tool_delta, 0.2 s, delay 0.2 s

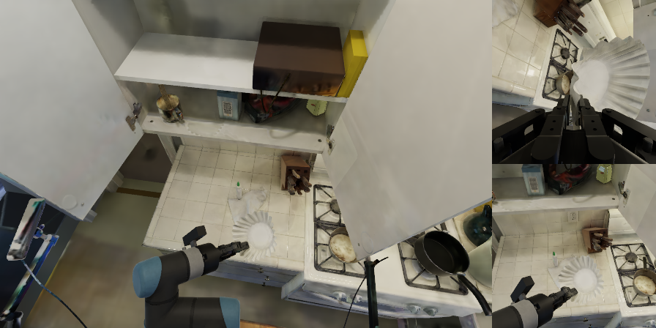R -13 741 176, 74 56 37, 57 -82 9, 10. Camera 1186, 0 84 54, 100 0 0

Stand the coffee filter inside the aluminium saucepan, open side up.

R487496502498499503500
